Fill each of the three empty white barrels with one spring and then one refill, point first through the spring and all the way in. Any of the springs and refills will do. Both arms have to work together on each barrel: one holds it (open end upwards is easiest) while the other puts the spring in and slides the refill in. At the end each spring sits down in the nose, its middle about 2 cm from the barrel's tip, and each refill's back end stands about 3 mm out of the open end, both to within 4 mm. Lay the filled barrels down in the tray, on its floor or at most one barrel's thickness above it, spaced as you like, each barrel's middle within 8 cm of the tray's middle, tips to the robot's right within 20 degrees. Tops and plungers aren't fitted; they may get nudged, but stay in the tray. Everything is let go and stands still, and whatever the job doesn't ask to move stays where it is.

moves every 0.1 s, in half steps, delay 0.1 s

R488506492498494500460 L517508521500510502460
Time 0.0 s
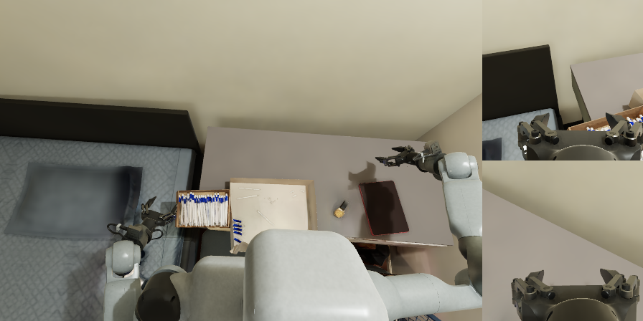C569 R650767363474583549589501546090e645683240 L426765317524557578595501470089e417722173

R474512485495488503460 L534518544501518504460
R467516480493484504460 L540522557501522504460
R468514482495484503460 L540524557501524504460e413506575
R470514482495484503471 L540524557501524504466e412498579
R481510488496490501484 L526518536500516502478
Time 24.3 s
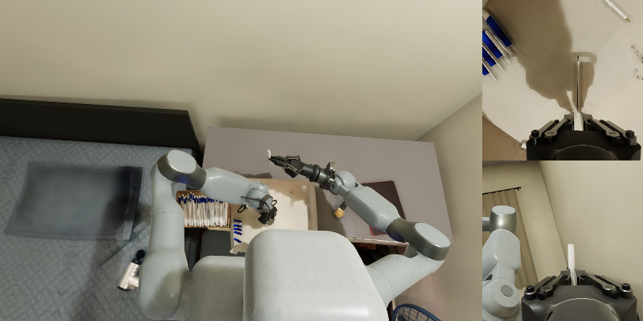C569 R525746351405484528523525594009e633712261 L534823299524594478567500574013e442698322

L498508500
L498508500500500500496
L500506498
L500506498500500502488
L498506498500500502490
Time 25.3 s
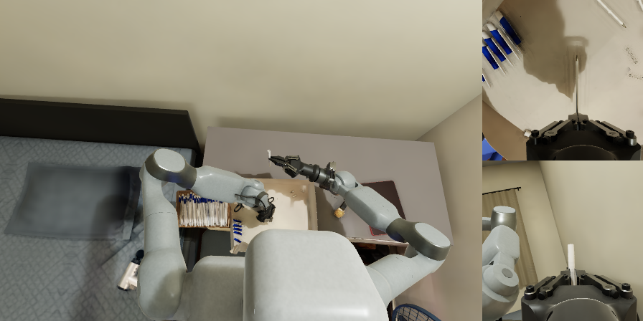C569 R525746351405484528523525594009e633712261 L532812301531593480562497578001e432694321

L491400526499478474499
L490416529498476472499
L492426530498476472499
L490434531498476472499
L492434532498476472499
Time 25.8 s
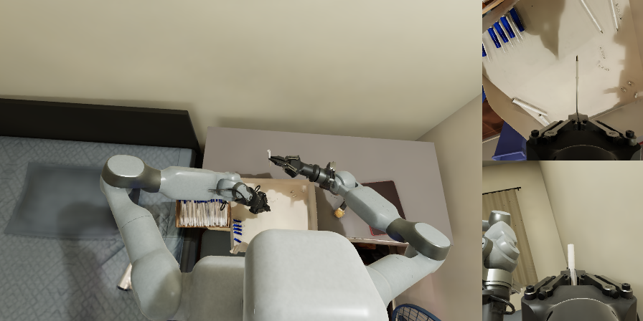C569 R525746351405484528523525594009e633712261 L529790310555583488542485590001e407688312

L492436528496474472499
L492436530496474472499
L490438529498476472499
L490436531498474472499
L490436531496474472499
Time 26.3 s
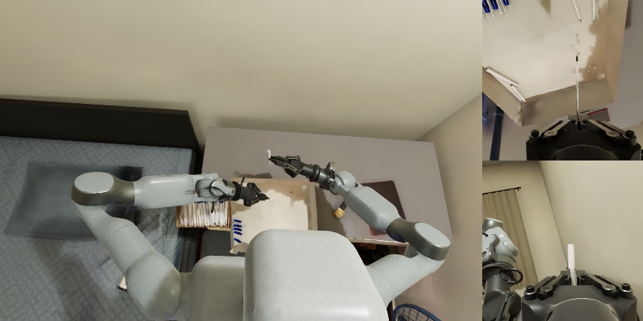C569 R525746351405484528523525594009e633712261 L527774319575566502515479597001e390688298

L490436531498476472499
L490436533499476474499
L490438531497474474499
L490436531498474472499e472518453
L488438529498476472499e474520454
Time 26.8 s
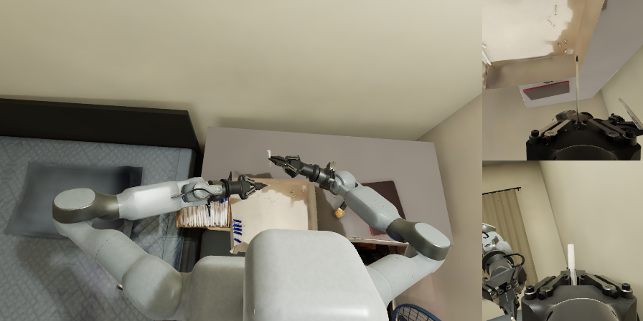C569 R525746351405484528523525594009e633712261 L524757329587545521487481597001e381689287

L488436531498476472499
L490436533499474474499
L490438531497474474499
L490436529496476472499
L488436531498476472499
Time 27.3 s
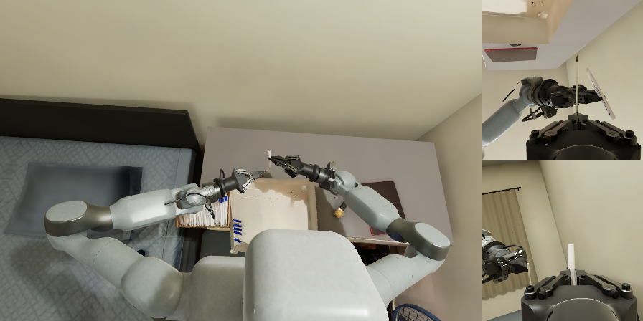C569 R525746351405484528523525594009e633712261 L521740338588524541460489591001e376693279

L490438531498476472499
L490438531498476472499e502526491
L492438528498476472499e505530495
L490438529496476472499
L492436528496476472499
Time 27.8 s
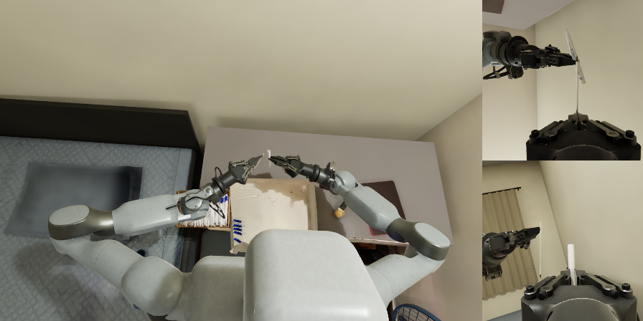C569 R525746351405484528523525594009e633712261 L517724347579503561439503579001e377698278

L492434532498476472499
L494436530498476472499
L505454534499480478499
L516472529500486482499e537554523
L514484530499488486499e536554515
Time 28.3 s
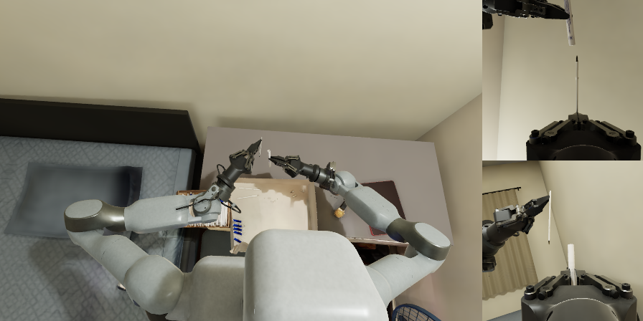C569 R525746351405484528523525594009e633712261 L516710356564487576427520565001e383705283

L507492525498488490499
L505494513501494494499
L508500511499498496499
L509502512500496498499
L509500512501496496499e516526501
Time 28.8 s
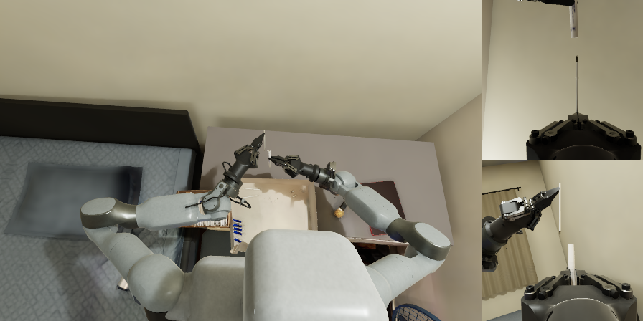C569 R525746351405484528523525594009e633712261 L518708361558484580424525560001e389713286

L508500511e513528495
L506504511500498498499
L506500509500498498499
L506500509500496498499
L504500507
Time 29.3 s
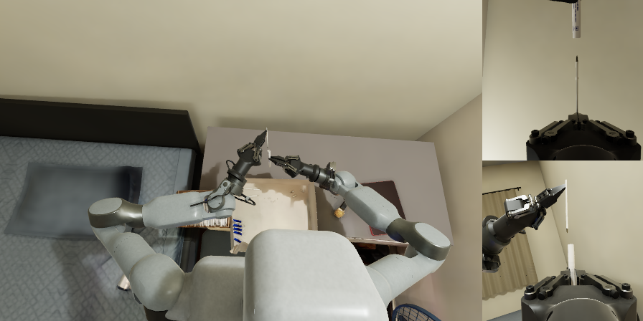C569 R525746351405484528523525594009e633712261 L520709363555482581423527558001e392717287

L504500501
Le502512491
Le500512492
hold
hold
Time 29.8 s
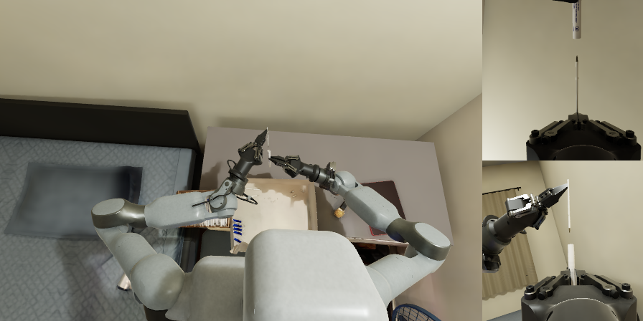C569 R525746351405484528523525594009e633712261 L521709364554482582423528557001e394719287

hold
hold
hold
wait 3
L500508500
L502514498
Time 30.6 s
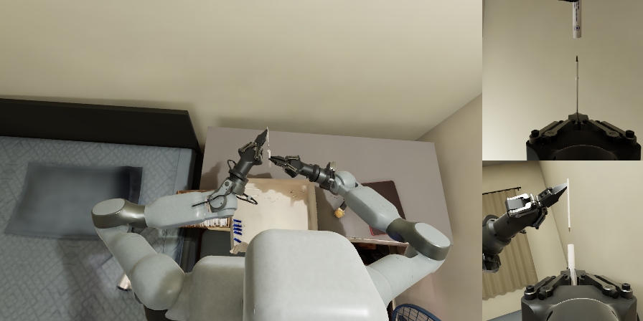C569 R525746351405484528523525594009e633712261 L521709364555482582423527557001e394719287

L501522496
L501526494
L501524496e507526482
L502520498e507526482
L501526496
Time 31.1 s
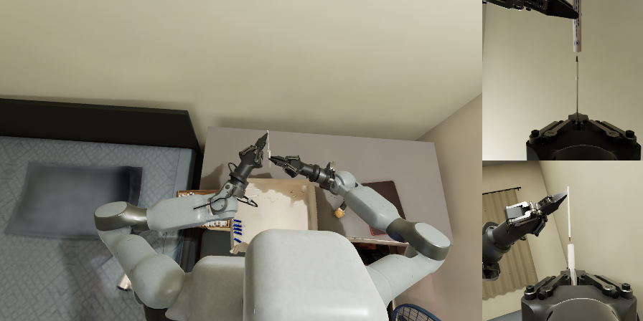C569 R525746351405484528523525594009e633712261 L522713363555482582423527558001e395723285

L503530493
L506546489
L504550489e511534473
L503540493e509532474
L499532496
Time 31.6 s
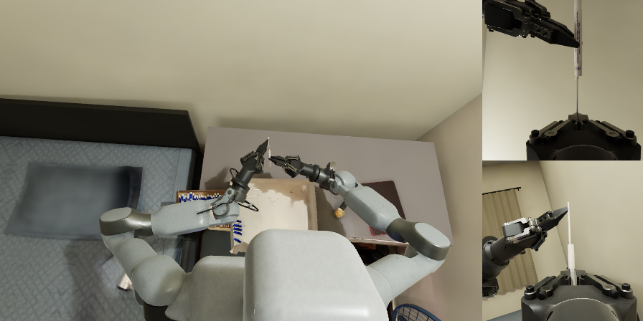C569 R525746351405484528523525594009e633712261 L523722360555482582423527558001e396728281

L501526496
L503530493
L503526493e508524478
L501518496e507524476
L500516498
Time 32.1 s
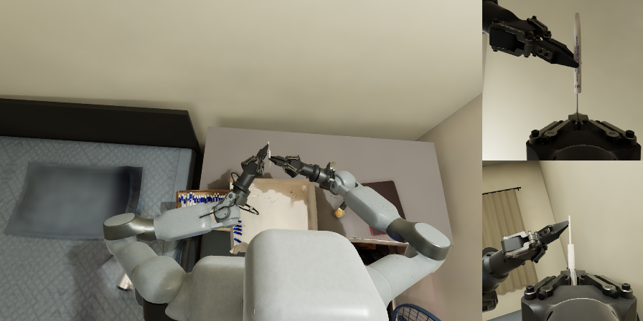C569 R525746351405484528523525594009e633712261 L524727359555482582423527558001e398732277

L500512500
L500512498
L501512496e507516482
L501514496e508520478
L500514498
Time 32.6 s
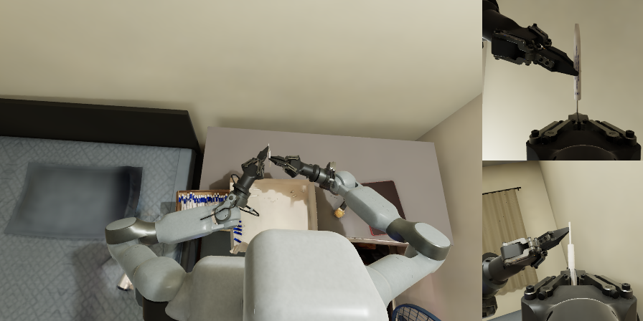C569 R525746351405484528523525594009e633712261 L524730358555482582423527558001e399735274

L498508500
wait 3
L500502502
L502502502
L502504500
L502504498e507514484
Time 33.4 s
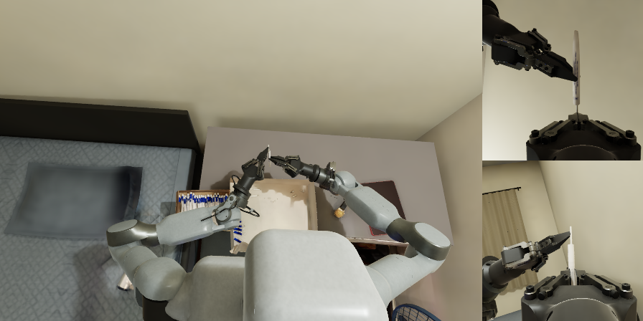C569 R525746351405484528523525594009e633712261 L524732358555482582423527557001e399737272

L502508498e508518480
L502512498
L500508500
L500504500
hold
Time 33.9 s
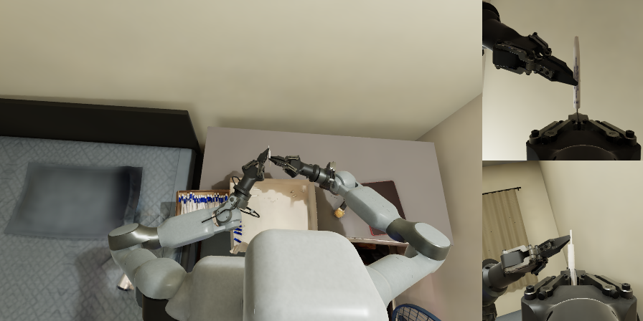C569 R525746351405484528523525594009e633712261 L524733357555482582423527557001e400739269

hold
L500500500502500498514
L500500500502500498513
L502504500500500500511
hold
hold
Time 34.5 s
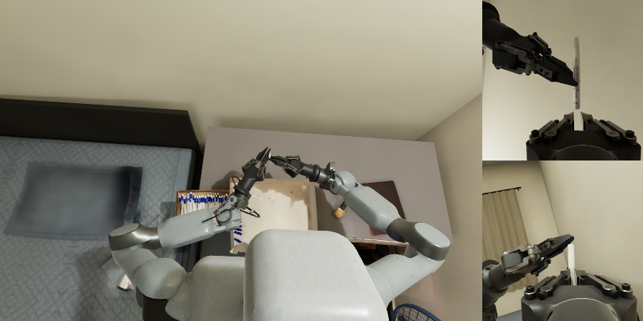C569 R525746351405484528523525594009e633712261 L524733357554481582423528558013e400739269

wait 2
R504524491500498492492 L495498495
R507550482501496484492 L490496490
R511564475501494473492 L484494481
R512564469501492467492 L481494477
R511554465503490465492 L482500473496502503500e479498466
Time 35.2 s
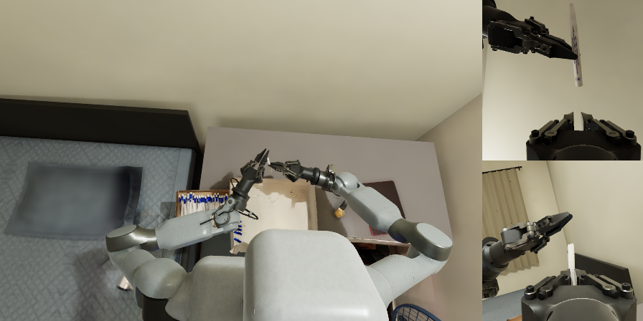C569 R525756347403497524523521595009e634710260 L522733355554481582423528558013e398738267

R511548463501490465492 L484504473495502505500e478496464
R509544463501490465492 L487506476495502507500
R509546463503490465492 L492508479495504507500
R509544463503490465492 L494512483495504507500
R509544463503490465492 L498516482495504507500
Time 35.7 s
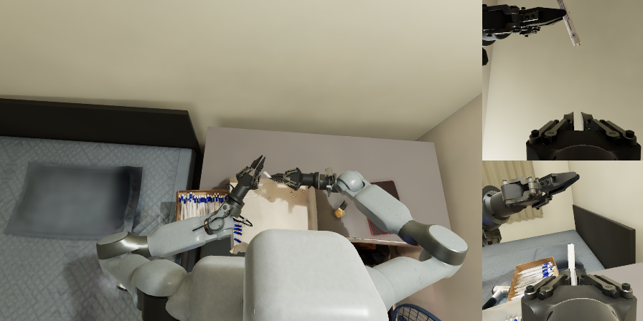C569 R527770338405528515519513597009e638703258 L519735349557487581423525558013e393736262

R509544463503490467492 L499516484493504507500
R507544464503490467492 L501518485494504509500
R506546462501490465492 L501514487496504509500e494496489
R504544462501488465492 L504516489495504507500e494498491
R504542462503488467492 L503516493495502507500
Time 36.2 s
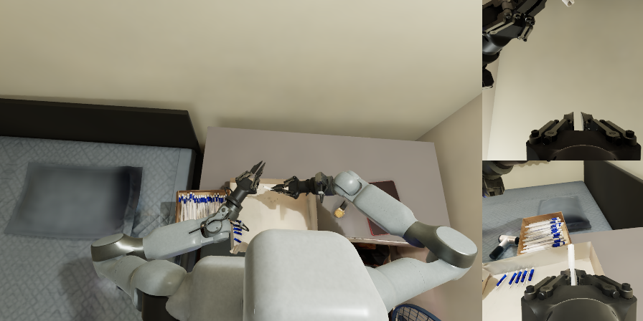C569 R529783328418557507513507599009e639698257 L519740345561496579423522560013e390734260

R503542465503490467492 L505518493493504507500
R502544461503488467492 L505516493493504507500
R498544462503488467492 L503512495496504509500
R498550462501488467492 L505514495496504509500
R496554462501488467492 L505514495495504507500
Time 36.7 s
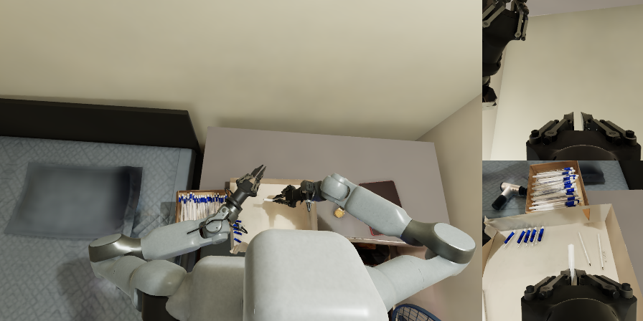C569 R532796319441580502505502600009e638698260 L520745343563505577423520561013e389732260

R495562475503490473492 L505512493497504507500
R490564482502490479492 L503510495497502507500
R495562487501492484492 L504508497
R494542491500496490492 L502502500498502502500
R497534495498498492492 L502504500
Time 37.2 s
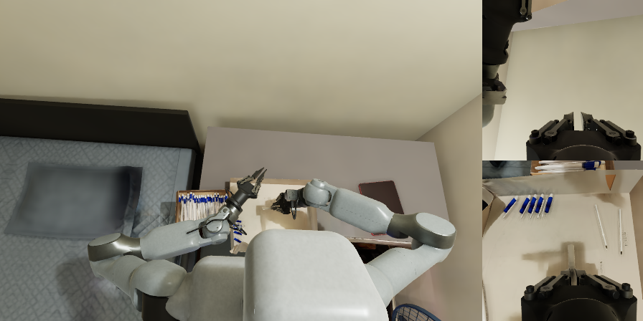C569 R532810314459591499498500600009e633703268 L522748342564510576424518562013e389732261

R498534498499498494492 L500504500498502502500
R500532498499498494492 L502504498
R500528498 L500502500499500504500
R500522498501498496492 L500502500
R500518498e491496518 L500498500
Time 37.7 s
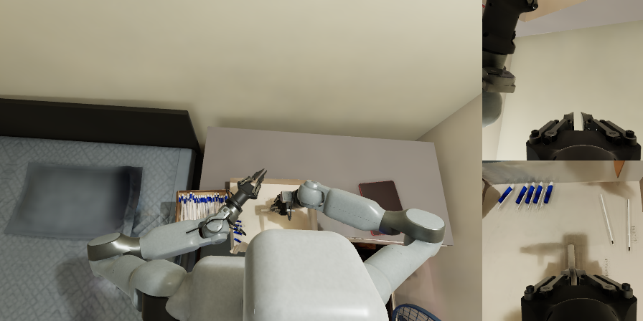C569 R532817314463593498497500600009e630706272 L522750341565513575424517563013e388731261

R500516498e491494518 L502500500
R502512502500498498492 L500500500500502500500
R502510502 L502504500498502502500
R500508500 L500508500497502505500
R500506500 L500504500
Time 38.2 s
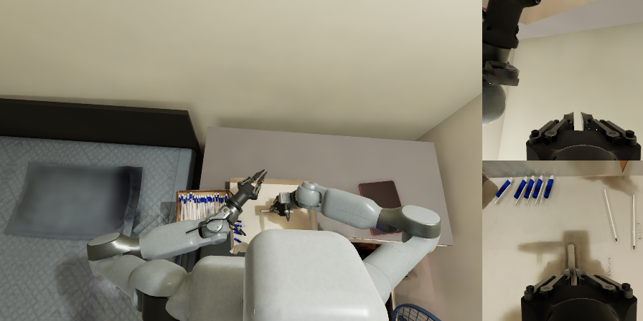C569 R531820314464593498496500600009e629706274 L522751341566515574425516564013e388731261

R500504500500500500514
R500502500500500500512
R500502500500500500510
hold
hold
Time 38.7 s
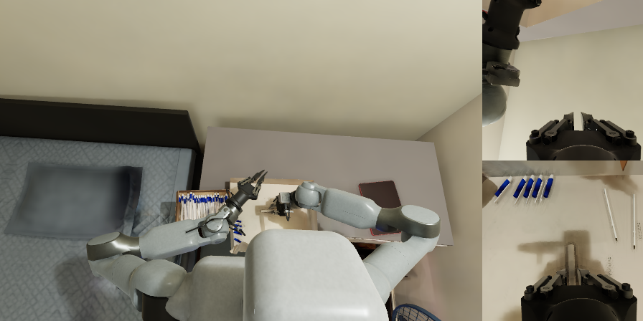C569 R531821314465593498496501600020e629706275 L522752341566516574425516564013e388731261

hold
hold
R500500500
R500498500
hold
Re500490508
Re500490508
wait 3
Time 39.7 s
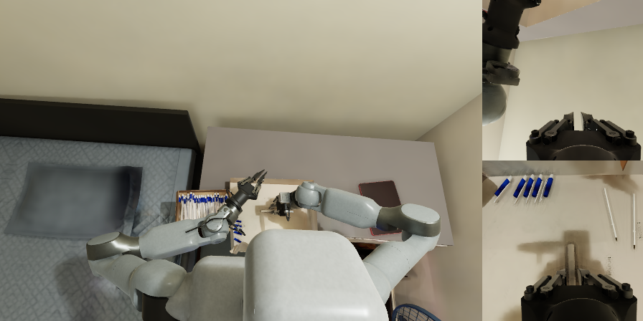C569 R532821314465594498496501600020e629705276 L522751341566516574425516564013e388731261

hold
hold
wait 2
R504480499498502498500 L505516495495502507500
R508460498493502497500 L510532488491506514500
R518440500491502498500 L515542483488508521500
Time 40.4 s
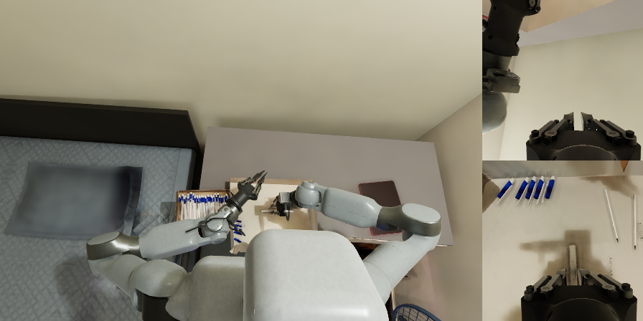C569 R532819313465594496496503600020e629704276 L523754340566520572425515564013e388731262

R525430501491504498500 L516550480486510523500
R521448502495504497500 L513532485491508514500
R532466485495504497500e520462486 L511534485491508514500
R545472462493504497500e527456472 L514548481486510521500
R543480471 L513534485489508517500
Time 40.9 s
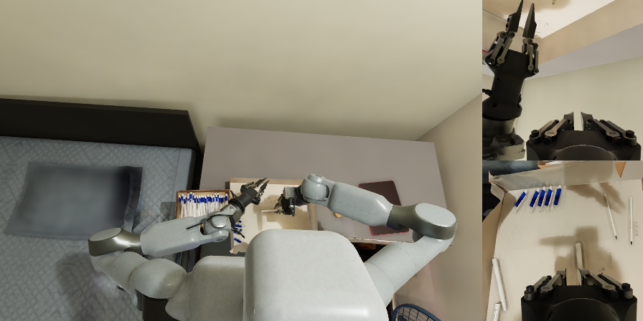C569 R537806310467594490498510600020e633697273 L525766335566540564428509569013e389731265

R542490465496502499500 L512534487491506516500
R547496451494502499500 L513548483488508521500
R543500461495502497500 L512536487491508516500
R545498460495502497500 L510536490491508516500
R549498451 L513550483486508521500e529516521
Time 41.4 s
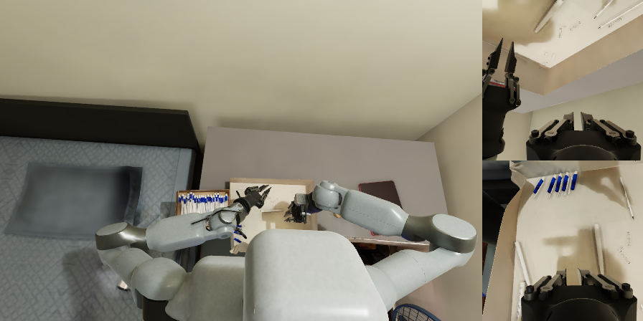C569 R546804300468594487499513599020e638690264 L528776331563556554432505573013e394732270

R542500459496504499500 L512538487489506517500
R544500456493504497500e516474458 L510538490491508516500
R549498449494502499500e517472452 L510550488488510521500
R543498461 L512538489489506517500e528494547
R545500460495504497500 L511542492490506519500e532488557
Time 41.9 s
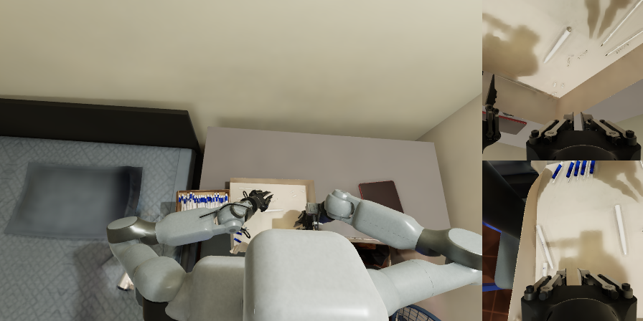C569 R556804289468593484500517599020e643685253 L531787326556572542438503578013e400735276

R547500451493504497500 L512556491488510523500
R540500457493504497500 L513548493491508518500
R528510470491504496500 L509548502493504514500e532486546
R518516476487504497500 L509554504493504514500e532478555
R516518478487504497500 L506552511495506513500
